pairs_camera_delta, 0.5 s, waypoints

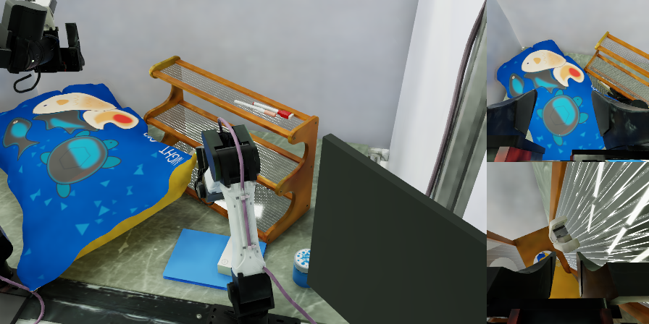R -103 26 1564, 7 -15 99, -10 98 16, 33. L -410 -231 1234, 10 -34 94, 99 1 -10, 87. Camera 1030, 0 -79 -61

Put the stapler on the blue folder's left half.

R: position x=+8 y=+3 z=+13 rotation rx=-4.4 ry=+1.1 rz=+2.8 grip=-1 | L: position x=+0 y=+0 z=+0 grip=+1
